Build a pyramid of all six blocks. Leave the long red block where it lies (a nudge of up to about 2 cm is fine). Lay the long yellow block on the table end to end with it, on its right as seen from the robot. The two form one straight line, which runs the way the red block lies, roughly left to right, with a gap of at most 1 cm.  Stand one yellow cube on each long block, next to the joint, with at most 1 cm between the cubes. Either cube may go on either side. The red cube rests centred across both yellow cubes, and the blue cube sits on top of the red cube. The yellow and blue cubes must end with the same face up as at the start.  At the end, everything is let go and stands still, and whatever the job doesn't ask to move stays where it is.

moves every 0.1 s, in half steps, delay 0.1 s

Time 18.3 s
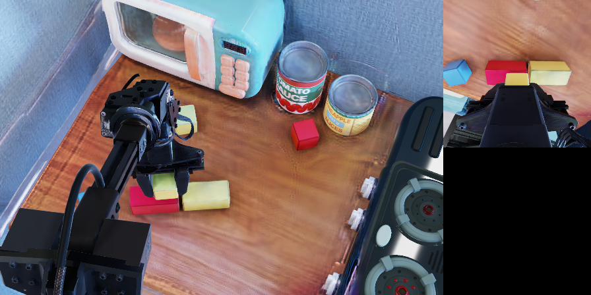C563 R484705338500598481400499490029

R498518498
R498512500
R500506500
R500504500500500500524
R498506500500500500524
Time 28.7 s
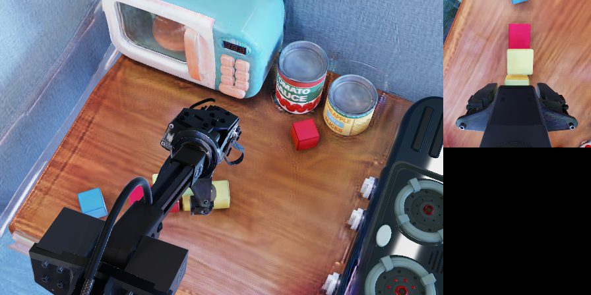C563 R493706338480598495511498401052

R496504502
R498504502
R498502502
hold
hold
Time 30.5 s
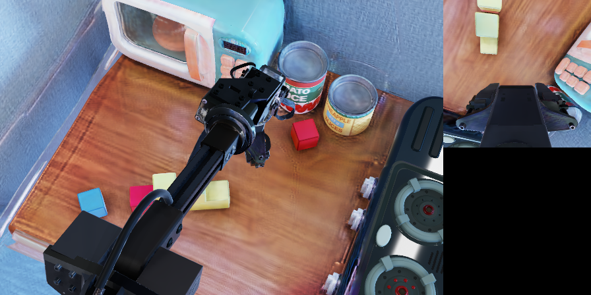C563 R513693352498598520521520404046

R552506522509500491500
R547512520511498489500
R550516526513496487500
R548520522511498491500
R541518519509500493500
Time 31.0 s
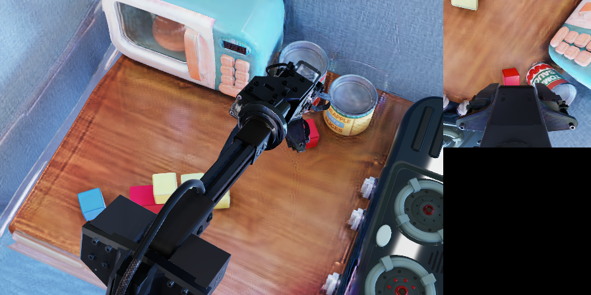C563 R525697359506595530527527408046

R533512515508500495500
R521504508506500496500
R514508501
R512512503502500496500
R510514501
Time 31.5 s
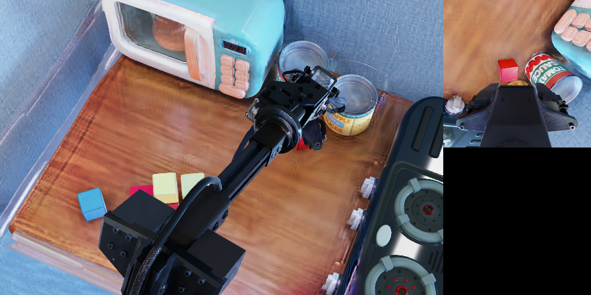C563 R529701361509594534529530409046

R510512499
R508510499
R504512498
R504512498
R504508498
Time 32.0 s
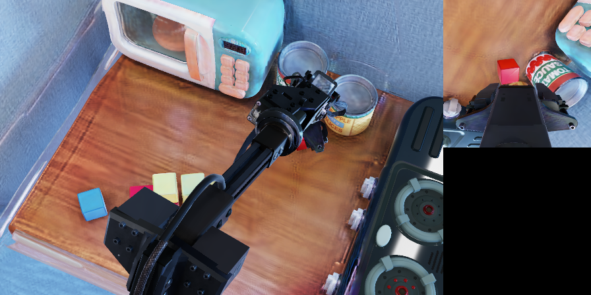C563 R530703362510593535530531410046

R502504498
hold
R504500496
hold
hold
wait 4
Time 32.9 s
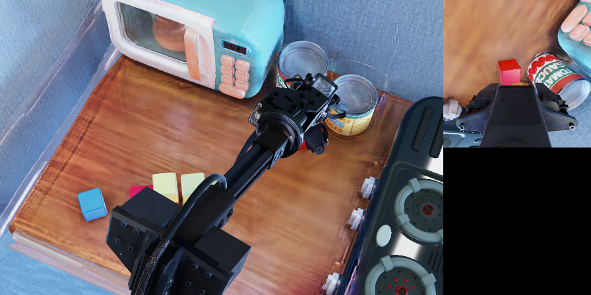C563 R530704361510593535529531409046

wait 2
R502522500
R500546498
R500546496
R498536498
R498516502
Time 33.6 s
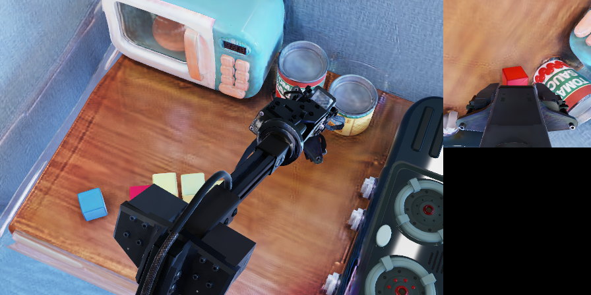C563 R530711361510593535529531410046

R498508500
R500502500502500498460
R498504500500500500460
R498502500500500500468
R498500500500498500468
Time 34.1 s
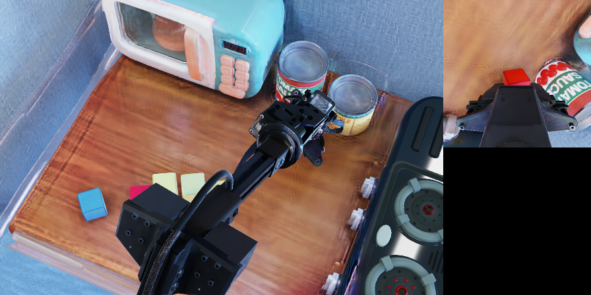C563 R530712361511593536529531410033

R498500500500500500468
R502476502
R508450507502502498490
R504436502
R504424502502498496490
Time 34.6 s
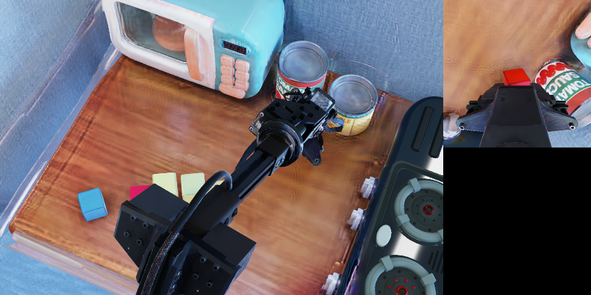C563 R530707361509593535528531409033

R502448500
R504476502
R504494498
R504494498
R502494500
R502494500
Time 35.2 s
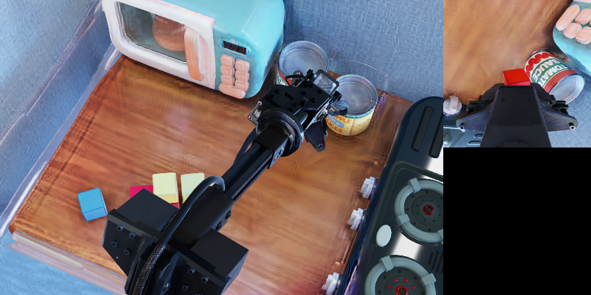C563 R530701361510593536529531410033

R502496500
hold
hold
hold
hold
hold
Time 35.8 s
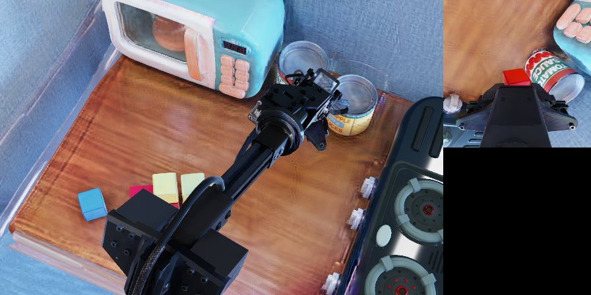C563 R530701361510593536530531410033

hold
R490504499500500500490
R480512496498498502490
R461494487
R442482477500502500490
R445476482
R443480480502500496490
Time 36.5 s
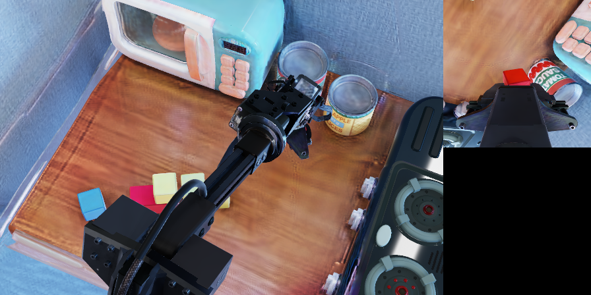C563 R522698357510593534527530409033

R442484471502504496490
R432482467502502498490
R453484480
R453488480502500498490
R444490472502504498490
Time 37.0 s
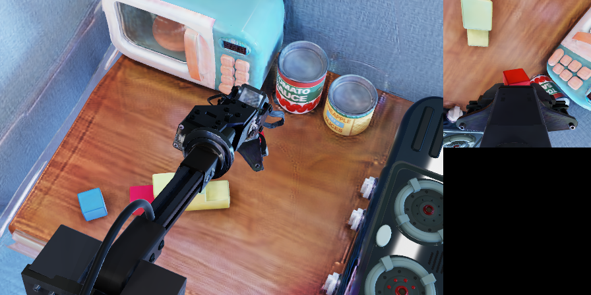C563 R510694350513593534523530407033

R433490465500502500490
R451490480
R452496478502500498490
R448500472502504498490
R444500472
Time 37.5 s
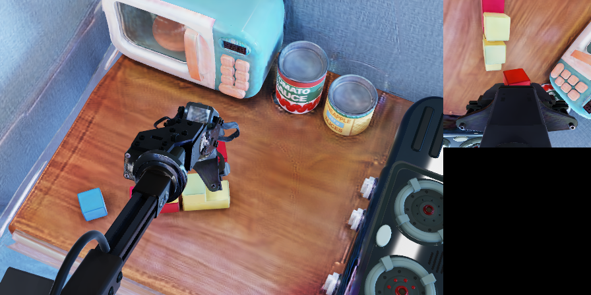C563 R497693342515593532518530406033

R453498480502498500490
R469500488
R477510490500500500490
R481516490
R481516490
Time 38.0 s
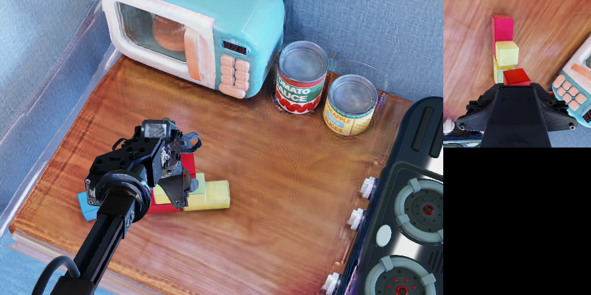C563 R489693339516593532517530406033

R486510495
R492510497500498500490
R496514500
R498520500
R496516500
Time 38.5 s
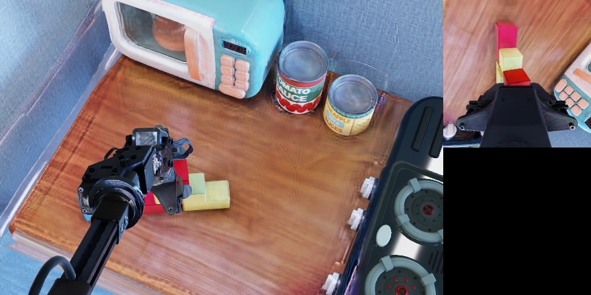C563 R488695338516593534517531406033

R496514498
R498512498
R498508500500500500490
R500504500
R498504500500500500520
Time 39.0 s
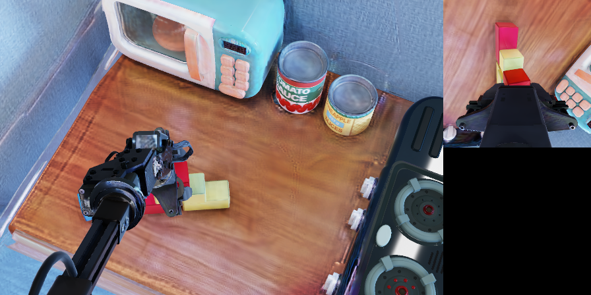C563 R488696338516593533517531406033

R498504500500500500520
R498504500500498500516
R498506500
R498506500
R498504500
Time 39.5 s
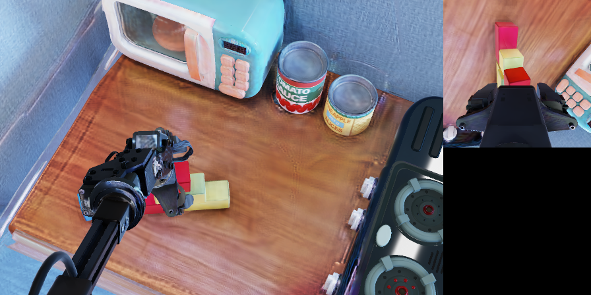C563 R489696338516593533516531406052

hold
hold
hold
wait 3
R496478506
R493456510502496500500
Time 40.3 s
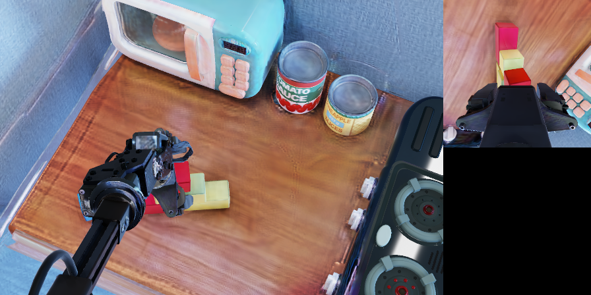C563 R488697338516593532517530406052

R466456501492492503500
R442460497485494509500
R454478500489496507500
R452492500488494505500
R438504493479492506500
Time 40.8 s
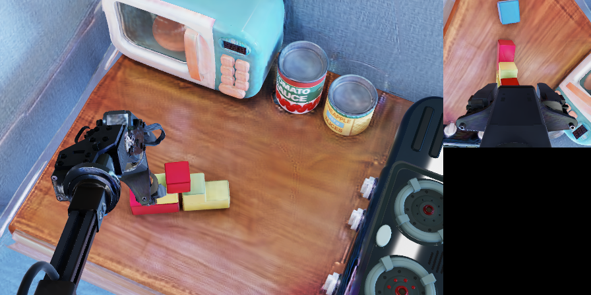C563 R479690338511597523522521405052

R422506494479488508500
R450506496485494507500
R460520499488492505500
R456534499483488507500
R452538496481488507500
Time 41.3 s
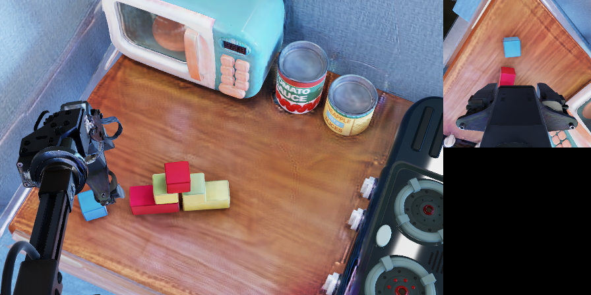C563 R465695337504599511529509405052

R462528497486490505500
R482528497488494503500
R496528498490498503500
R500524498490500503500
R500518500494500504500
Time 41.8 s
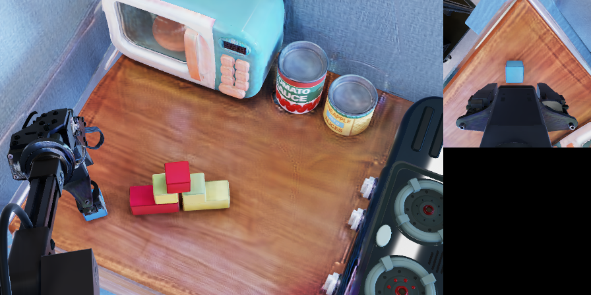C563 R460702336501600501535500406052

R502514502496500502500
R502508502
R502508502498502502500
R502508500
R502510498498502500500
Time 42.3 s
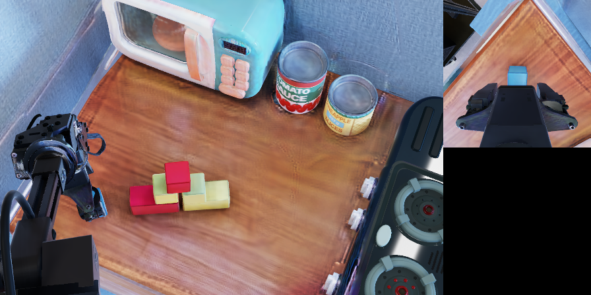C563 R460705335501600498536498407052

R502510498
R502506500
hold
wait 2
R502520500
R504542500
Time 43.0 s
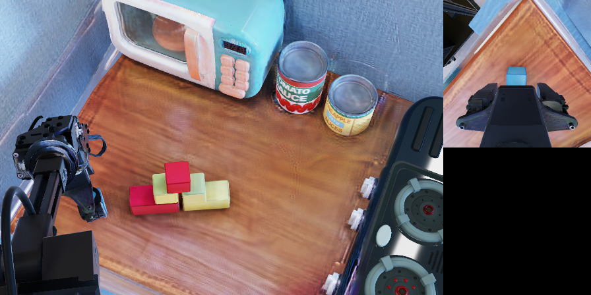C563 R460707336500600499536499407052

R502540496
R500528496
R500512500
R500506500
R500502500500502502460
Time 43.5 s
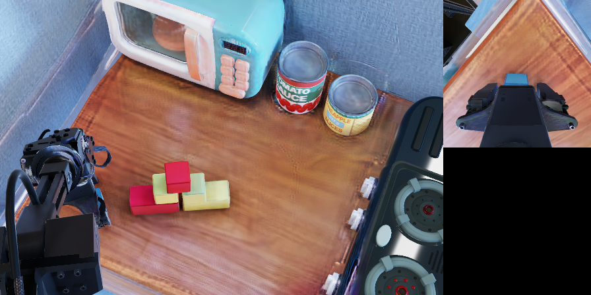C563 R460714336501600497535497407052

R500500500500502502460
R500500498500500500463
R500500498500500500472
R500500500500500500472
R500500500500500500472
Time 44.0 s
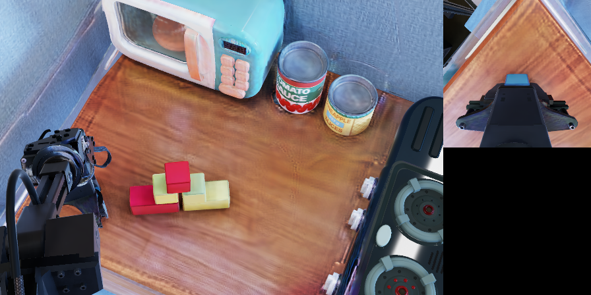C563 R460714336500600497535497406029

R500474506502500500490
R499450512504500500490
R500436506
R500430502
R502456502
R502480504
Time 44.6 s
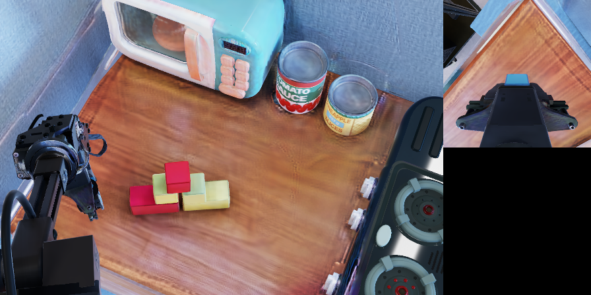C563 R460703335500600498535498406029

R500494502
R500496500
R502494502
R502494502
hold
hold
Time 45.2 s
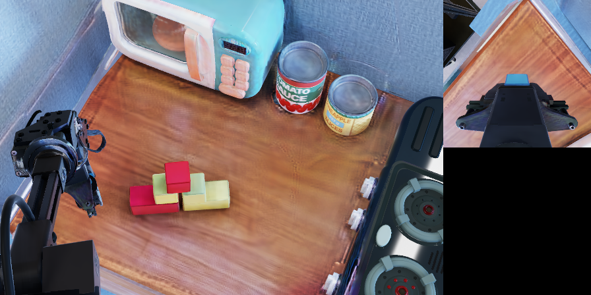C563 R460703336500600498535498406029

hold
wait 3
R514480501498506500490
R530460502500510500490
R560440509504518500490
R585432511502522500490
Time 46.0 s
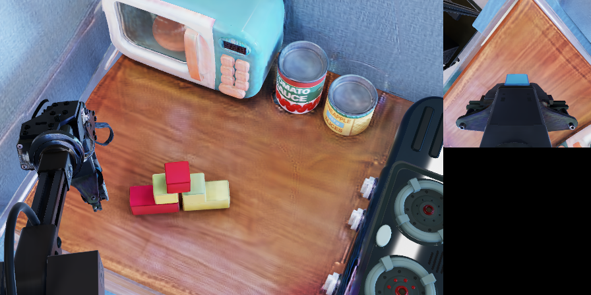C563 R465696336500600497528497404029

R589454511500520500490
R577478510500518500490
R560492505498514500490
R548496504498512500490
R530498502498506500490
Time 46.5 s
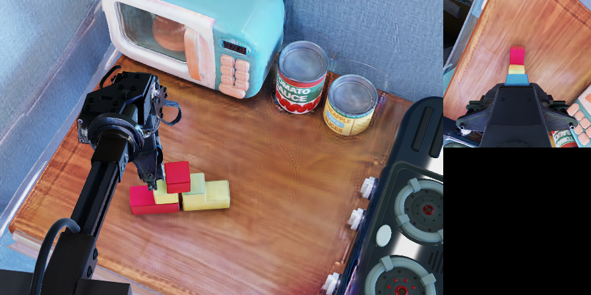C563 R483687338499600498514498401029

R522508504500504500490
R522514504500504500490
R520514504
R512516503500504500490
R504518500
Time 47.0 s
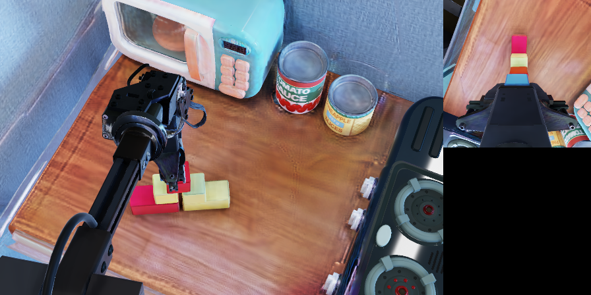C563 R487689338499600496511496401029

R500520500
R500520500500502500490
R500520498
R500516500
R500510500
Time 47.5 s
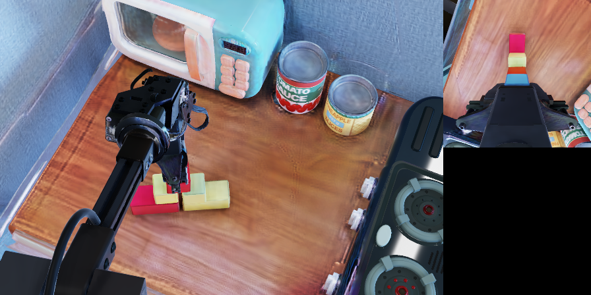C563 R488691338499600497510497401029

R500506500
R500506500500500500524
R500506500500500500524
R500506500500500500520
R500506500
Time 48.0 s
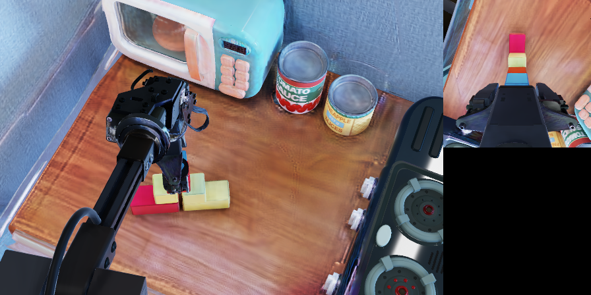C563 R488691338499600497510497401052

R500506500
R500504502
R500504500
hold
hold
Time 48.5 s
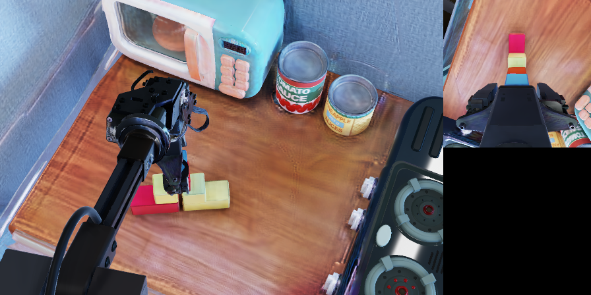C563 R488692338499600497510497401052

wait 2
R500474502502500500500
R502450504
R500428502
R500408504
R500440502
R500478500
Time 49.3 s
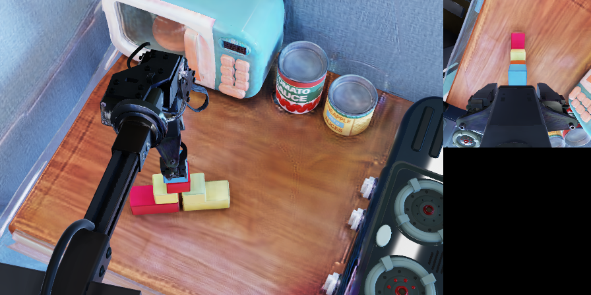C563 R488678339499600498510498401052

R500494498
R500496498
R500496498
R500496498
hold
hold
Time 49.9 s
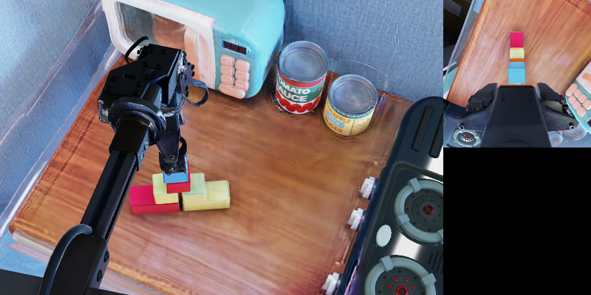C563 R488678339499600497510497401052

hold
hold
hold
hold
hold
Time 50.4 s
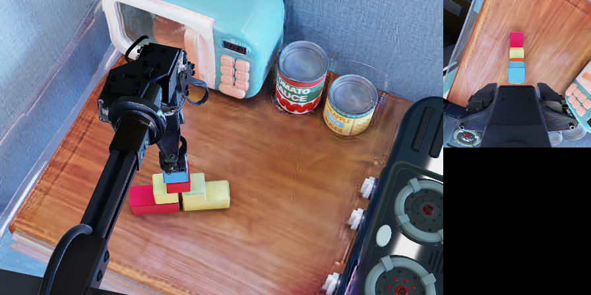C563 R488678339499600497510497401052

hold
hold
hold
hold
hold
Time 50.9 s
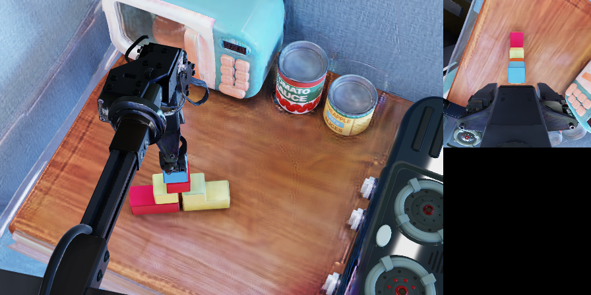C563 R488678339499600497510497401052

hold
hold
hold
hold
hold
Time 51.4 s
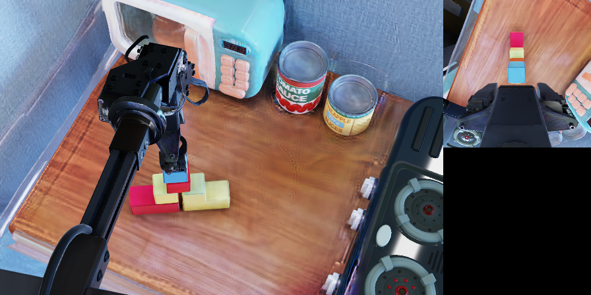C563 R488678339499600497510497401052

done
